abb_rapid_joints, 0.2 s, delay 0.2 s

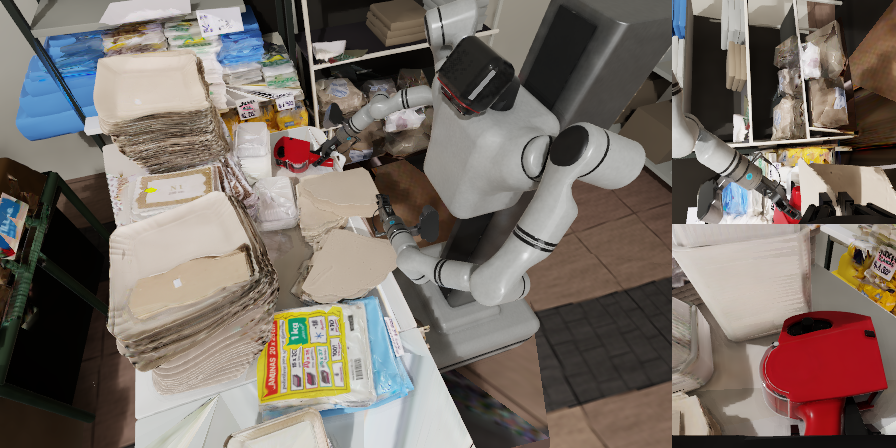R joints -27 117 -82 -86 -152 -30 173, 254 -479 28, 58 -29 -76, -45 -89 -1, 65. L joints -29 -113 154 61 35 39 32, 153 -141 121, -13 -94 -33, 3 33 -94, 12. Camera 503 510 957, -19 -57 -80, -95 31 0
T_ROB_R: MoveAbsJ [-27.5,116.9,-82.4,-86.0,-151.5,-29.9,173.4], vmax, fine, tool0;
T_ROB_R: g_MoveTo 65.1;
T_ROB_L: MoveAbsJ [-28.6,-112.9,153.9,60.7,35.2,38.5,31.8], vmax, fine, tool0;
T_ROB_L: g_MoveTo 11.5;

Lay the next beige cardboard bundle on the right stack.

T_ROB_R: g_MoveTo 65.6;
T_ROB_L: MoveAbsJ [-32.9,-112.5,158.6,64.0,37.4,29.3,25.4], vmax, fine, tool0;
T_ROB_L: g_MoveTo 65.6;
